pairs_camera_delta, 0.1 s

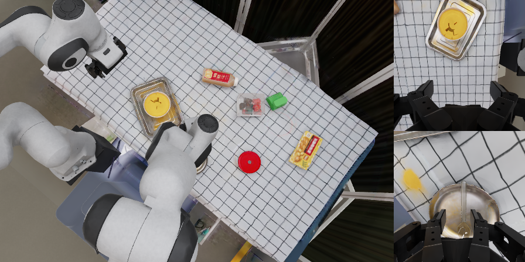R -26 90 1150, -19 35 92, 93 -23 28, 38. L -293 -225 947, -1 17 99, -67 73 -13, 85. Camera 1202, 0 -19 -98

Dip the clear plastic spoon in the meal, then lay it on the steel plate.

R: position x=+9 y=-16 z=-56 rotation rx=+0.4 ry=+2.2 rz=-1.6 grip=+41 | L: position x=+0 y=+0 z=+0
